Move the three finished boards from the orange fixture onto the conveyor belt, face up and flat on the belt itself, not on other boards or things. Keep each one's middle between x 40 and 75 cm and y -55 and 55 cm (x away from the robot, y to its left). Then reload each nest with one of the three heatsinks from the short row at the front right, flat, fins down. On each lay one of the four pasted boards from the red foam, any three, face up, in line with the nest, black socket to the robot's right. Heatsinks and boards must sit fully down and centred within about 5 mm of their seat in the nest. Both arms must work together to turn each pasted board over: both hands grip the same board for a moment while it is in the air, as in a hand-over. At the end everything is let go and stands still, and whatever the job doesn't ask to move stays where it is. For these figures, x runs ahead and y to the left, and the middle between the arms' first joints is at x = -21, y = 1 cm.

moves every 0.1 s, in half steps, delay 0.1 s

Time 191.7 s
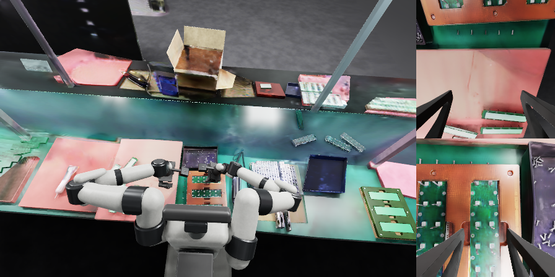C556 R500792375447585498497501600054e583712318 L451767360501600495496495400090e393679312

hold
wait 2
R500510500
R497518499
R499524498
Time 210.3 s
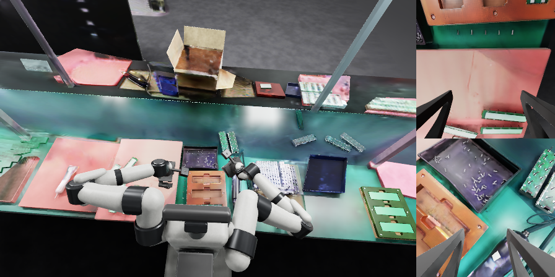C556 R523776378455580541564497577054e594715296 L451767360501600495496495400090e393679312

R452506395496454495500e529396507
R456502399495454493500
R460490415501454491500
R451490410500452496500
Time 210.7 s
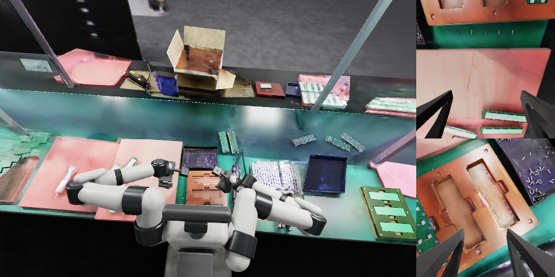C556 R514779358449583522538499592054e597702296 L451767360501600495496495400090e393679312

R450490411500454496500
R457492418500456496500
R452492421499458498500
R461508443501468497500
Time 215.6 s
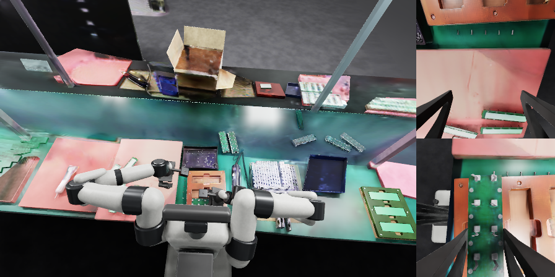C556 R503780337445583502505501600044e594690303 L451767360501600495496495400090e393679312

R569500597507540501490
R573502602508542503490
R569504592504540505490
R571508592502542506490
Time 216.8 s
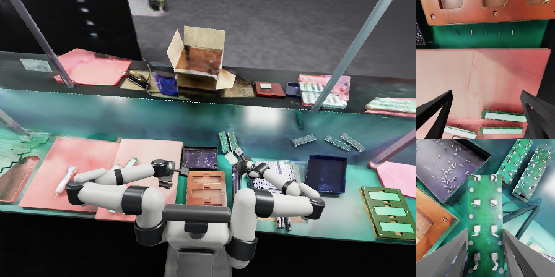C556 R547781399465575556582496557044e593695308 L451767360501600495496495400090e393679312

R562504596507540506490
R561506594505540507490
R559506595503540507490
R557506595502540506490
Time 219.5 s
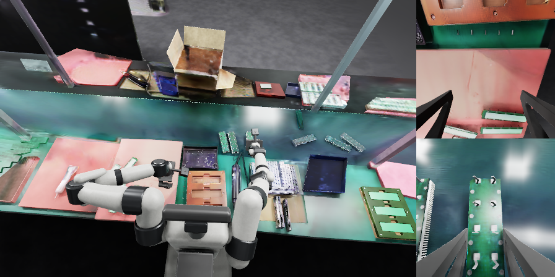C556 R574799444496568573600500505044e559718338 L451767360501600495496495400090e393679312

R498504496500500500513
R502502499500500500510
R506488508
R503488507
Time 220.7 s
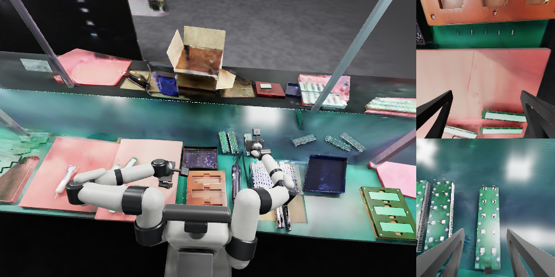C556 R573782430495568574600502505055e582707321 L451767360501600495496495400090e393679312

R533446382495502498500
R543470376492504497500
R548488371490506496500
R542500367488506498500
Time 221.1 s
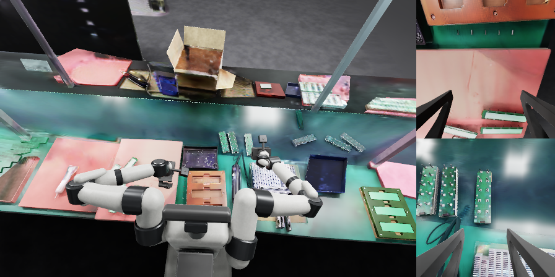C556 R578773407496571571600501505055e594691305 L451767360501600495496495400090e393679312

R541504366487506499500
R543500369488506498500
R540496373488504498500
R537498370489504500500
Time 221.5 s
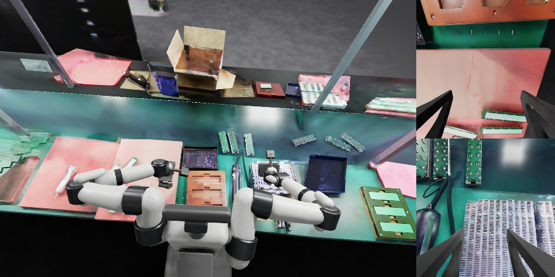C556 R584774380498577564600501502055e596676292 L451767360501600495496495400090e393679312

R535498372491504499500
R535498372488504498500
R534498373489504500500
R534496373491504499500
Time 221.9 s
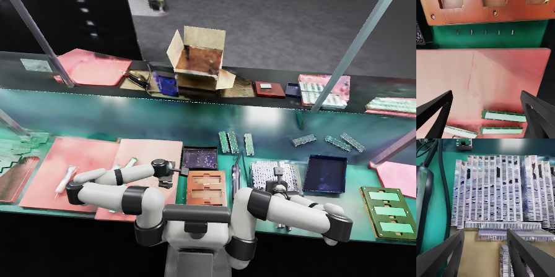C556 R591774354499581559600501499055e593663281 L451767360501600495496495400090e393679312

R535496371488504498500
R531496377489504500500
R529496382491504499500
R522508408493502499500
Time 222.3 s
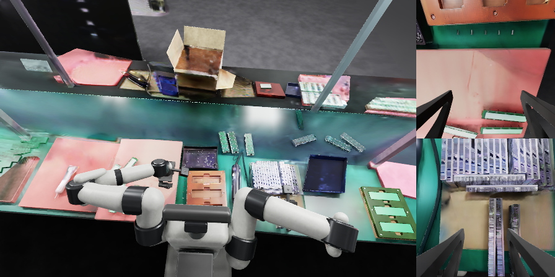C556 R597774327501585552600501496055e588654275 L451767360501600495496495400090e393679312

R518518434493502499500
R509546466e517534510
R502566488
R492558501
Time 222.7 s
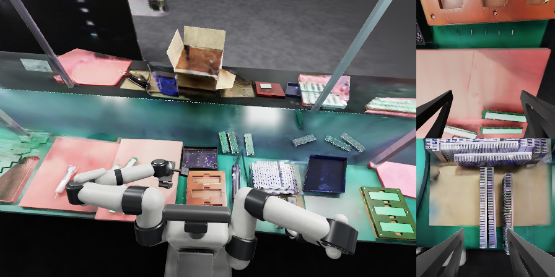C556 R599782319502587549600500495055e589656275 L451767360501600495496495400090e393679312

R493540503
R502528499
R506522498
R501512502
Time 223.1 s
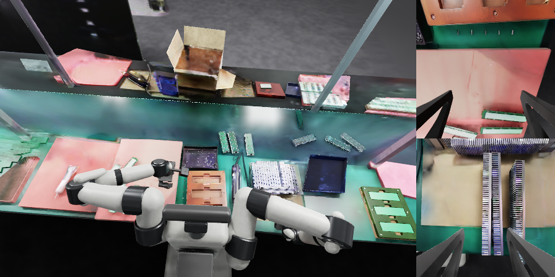C556 R598789320500587550600501497055e592663279 L451767360501600495496495400090e393679312

R503504501
R506500500
R506500500
R507500501
R506500500
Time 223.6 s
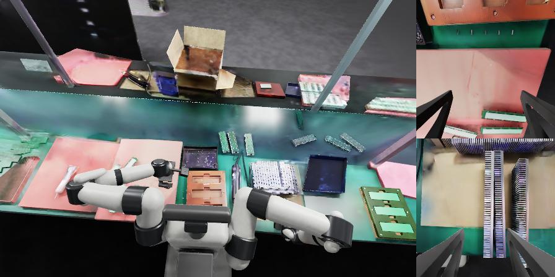C556 R598789320501587550600501497055e593664279 L451767360501600495496495400090e393679312

R504500500
hold
hold
R506506500500500500492
R511510500502498499492
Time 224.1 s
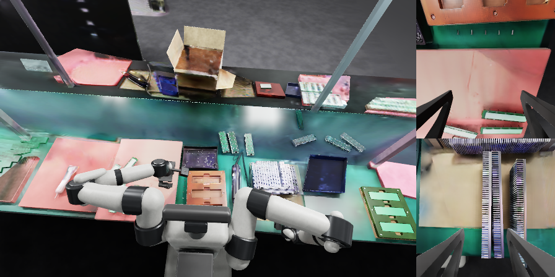C556 R599789320502587550600501496052e593664279 L451767360501600495496495400089e393679312

R512512502503498501495
R507514501
R501522502 Le509480505
R494530502 Le510476504
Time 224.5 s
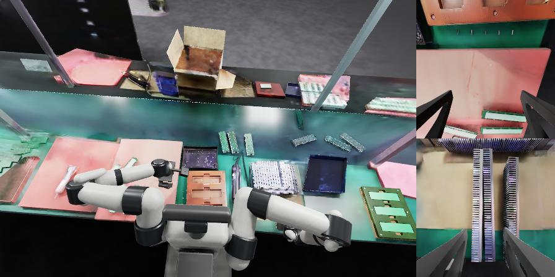C556 R602793320502586551600500496047e594668281 L451768358501600494497494400089e393678313

R492536501 L501494508
R496534502 L505496507
R497520499500500500471
R496508500500500500471
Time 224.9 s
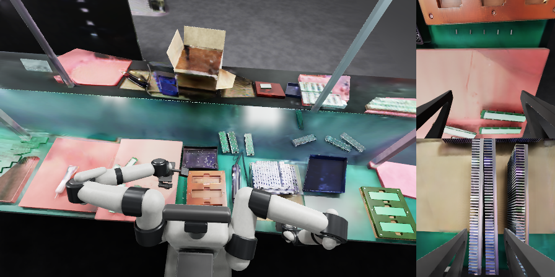C556 R601798320501586551600501497034e595672283 L452767359501600495496495400089e394677313

R498500501500500500484
R498500501500498500491 L498502496
R498500501500498500491 L500504496
R498500501500500500491
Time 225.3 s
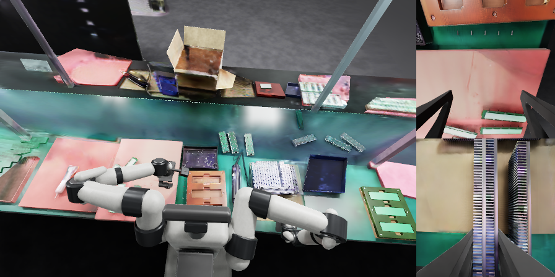C556 R601798320501586551600501497027e595673283 L452767359502600495496495400089e394676313

R498484501 L507500501497498497473
R498468501 L512496504494496496473
R500432500 L532492508487494490487e515498524
R498402505502496499490 L546488516481492486500e519504535
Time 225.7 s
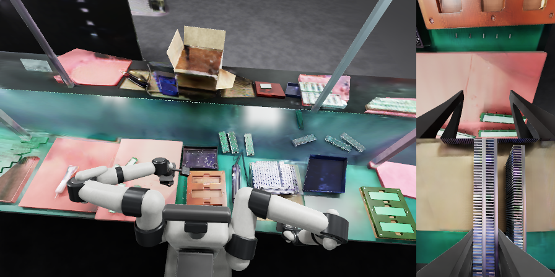C556 R601793319502586550600501496027e594668281 L455767359506599489499489401061e395677316

R488412518506482493490 L564480528479490481500
R479434528509472490490 L579478528472488475500
R454456541510456487490 L583482522469488474500
R441464551513446484490 L580488514465486473500
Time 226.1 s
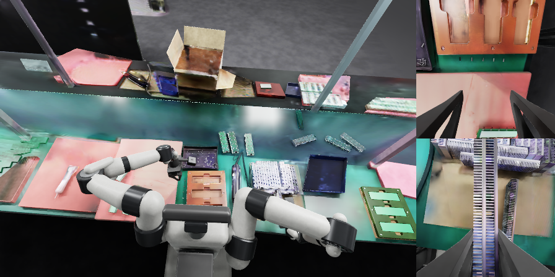C556 R596779323496585553598494516027e590657275 L469762366522594474503472404062e400682325

R443466554514444481490 L581484518466486475500
R444464558516442480490 L580482521466486475500
R443464556516442480490 L583480517467486473500
R443464554516442480490 L581482518467486473500
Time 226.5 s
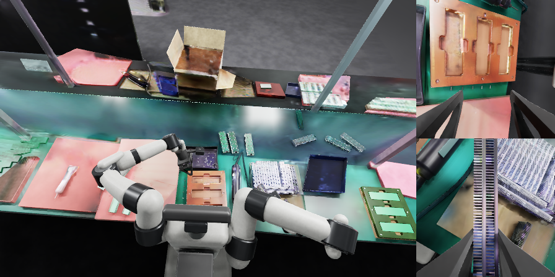C556 R584773333484581557581478554027e589655274 L485758370542580457506450413062e408690334

R440464558516442482490 L581482518466486475500
R437466557515442483490 L584480519466486475500
R436466555514440481490 L586478518467486473500
R434466554514440481490 L584478519467486473500
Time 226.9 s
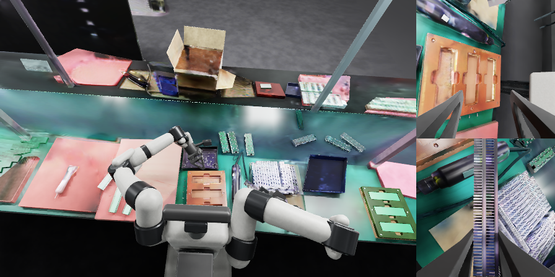C556 R573767344472579555548462579027e589655274 L501754376560560447503432427062e418700341

R434464556515440483490 L587482507469488478500
R434466554515440483490 L595484495474490480500
R436466555514442481490 L597488477486496488500
R431464553515440483490 L592494466494500496500
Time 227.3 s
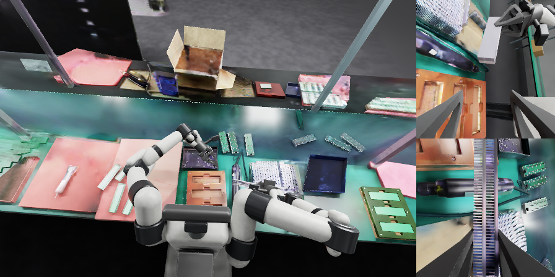C556 R562762354462580547507451587027e591657276 L518751376570543443499420440062e429708345

R432464550515442485490 L569500467
R438468543512448486490 L551504472
R454478530509462490490 L530508479
R470482521507476495490 L521506483
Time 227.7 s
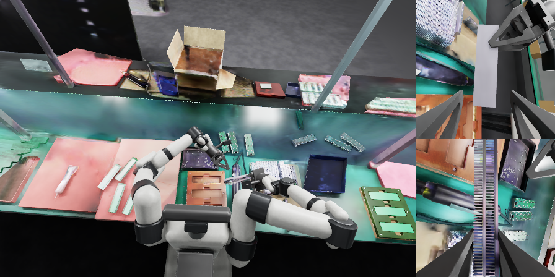C556 R551756362455580539472446579027e593660280 L530753370570542443499420440062e435713346

R486492508504488498490 L510502492
R493492505 L503498497
R498494505
R497494503
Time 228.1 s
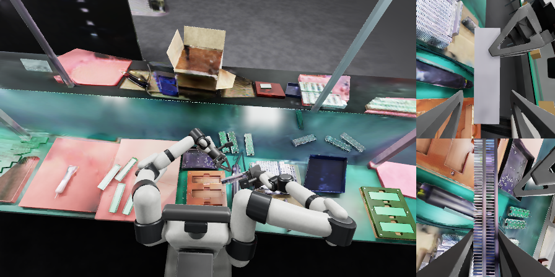C556 R549756363453580537467445577027e593661281 L531753369570542442499420440062e436715345

R497494503
R497494503
R497496503
R498496501
R498498501
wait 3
L508506494
L514510488
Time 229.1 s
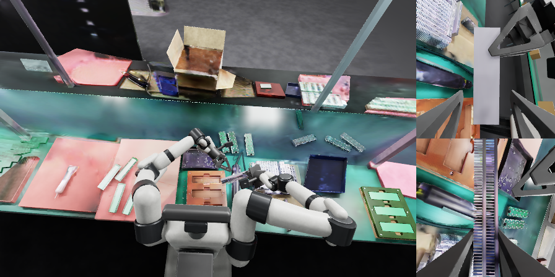C556 R549755363453580538467445577027e593661281 L531753369571542443499420440062e437716345

L530516472
L540520466502502499500
L539520464
L534518468e516510498
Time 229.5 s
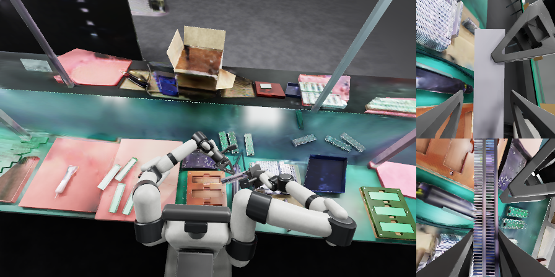C556 R549755363453580538467445577027e593661281 L537757365571542444499421439062e439720344

L525516472e511502500
L519508483
L513508495
L513506495
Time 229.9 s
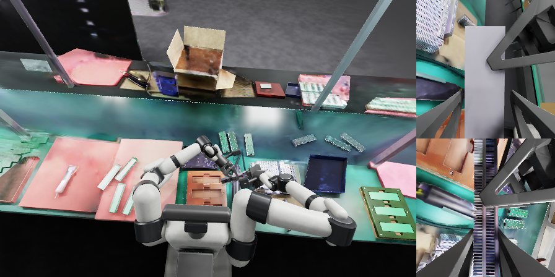C556 R549755363453580538467445577027e593661281 L541758360570542442499420440062e441721343

L509504496501502497473
L504502498501500497473
L504502498500500500486
L503502497500502500491
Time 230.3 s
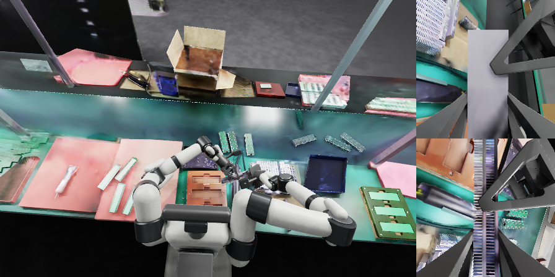C556 R549755363453580538467444576027e593661281 L542759361571542443499421439044e441722343

L503500497499502498491
L503500497499502498491
L502500495
L503500497
L503500497
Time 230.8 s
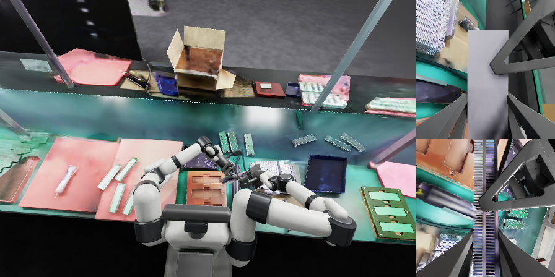C556 R549755363453580538467445576027e593661281 L542759361571542443498421439044e441722343

L502498495
L500498496
hold
R501500502500500500519
R500500500500500500519
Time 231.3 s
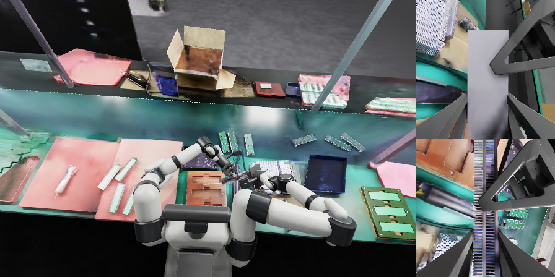C556 R549755363453580538467445576031e593661281 L542760360571542443498420440044e442722343

R498498501500500500514
L500496506
L500498504
hold
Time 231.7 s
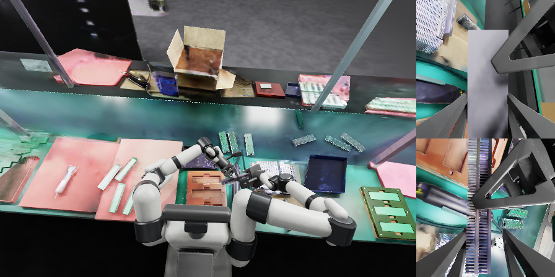C556 R549755363453580538467444576044e593659280 L542760359570541442498420440044e442722343

hold
R507490495
R514478488
R531456476498504501500
R542442465498506501500
R547466463495520504493 L490506506506500504490
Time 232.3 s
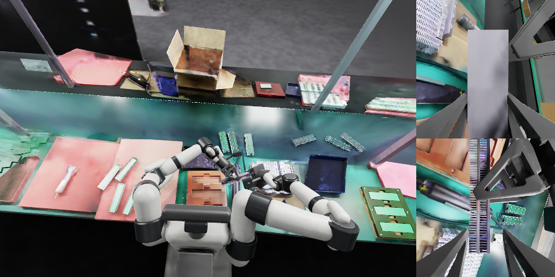C556 R556746360455580540470444577043e590655275 L542760359570541442498420440044e441721343

R548498460491534510493 L480510508511502506490
R550522453487546516495 L452520516524504511490
R556530453488554518500 L430530525536506518490
R562536452485558517500 L411540531543506521490e436452498
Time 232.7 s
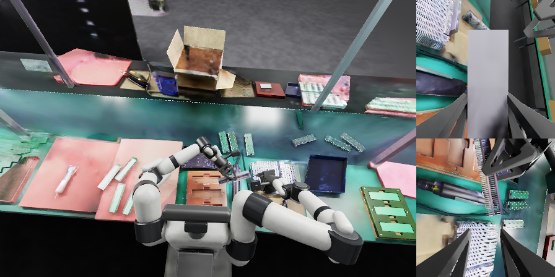C556 R563747353458577547497447585038e586650269 L535763361566553446501428430044e436718343

R562536452485558517500e489498479 L404542536547508524490
R569536452487558516500e490500480 L399540538548508526490
R567532457489556515500 L400538542549508525490
R564528460489556515500 L404536536546508522490
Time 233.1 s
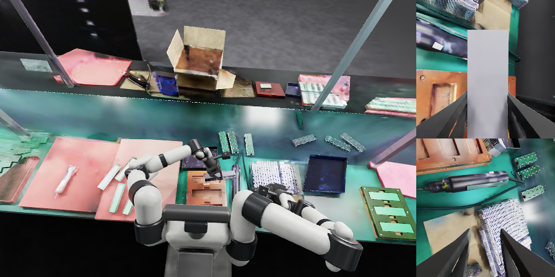C556 R575754344468576556539457582038e584649266 L516771368552577464505455411044e424710341

R564536451485558517500 L406536535545508520490
R563540443484558518500 L425542523532506515490
R565536447485556517500 L444550511522502510490
R564538445485556517500 L472554505511500506490
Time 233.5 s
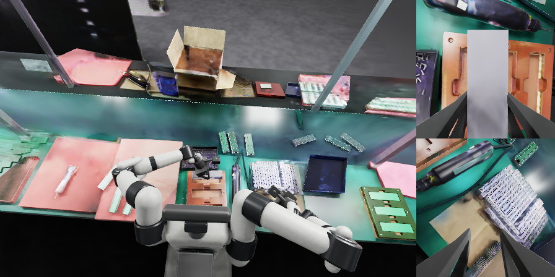C556 R588760336480578559573472562038e583649266 L501780373541589482505478403044e416706338

R564538445485556517500 L494552500
R560538447485556517500 L504542500
R558538447484556518500 L508530503
R556538446484554520500 L509522505
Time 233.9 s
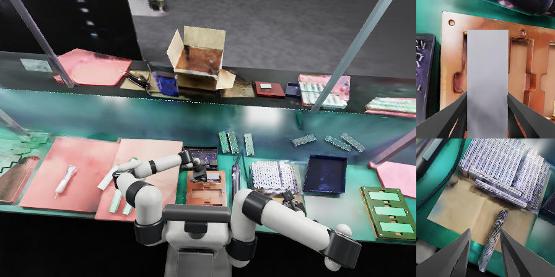C556 R602767327495581558595487528038e584650267 L499789372540590482506477403044e416709337

R553538445486552519500 L512514508
R541544453486542514500 L507506506
R528546462488532514500 L503502503
R512564478493518509500
